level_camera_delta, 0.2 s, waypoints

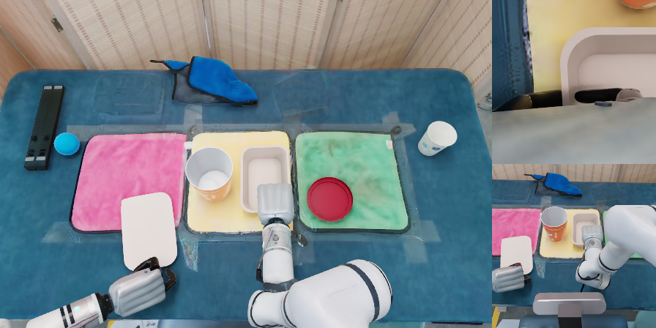R 33 823 238, -24 97 4, 1 -4 100, 2, tips -1 106 108, -14 113 139, -20 83 87, -35 85 76, -54 85 73. L -238 837 86, -6 94 34, 98 -1 19, 58, tips 4 88 134, 19 137 148, 23 82 86, 33 89 71, 50 88 64. Camera 850, -2 91 41, 100 2 0

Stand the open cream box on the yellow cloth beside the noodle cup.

R500503497499500500536t497494513i499513505 L498502501500499500497t500499501i500500500
